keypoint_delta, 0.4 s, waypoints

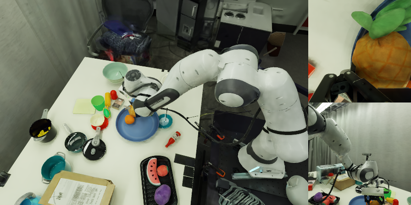R -104 935 619, -3 99 13, 21 13 -97, 76. Camera 975, 0 81 58, 100 0 0

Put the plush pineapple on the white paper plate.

R503500500511505460495494538
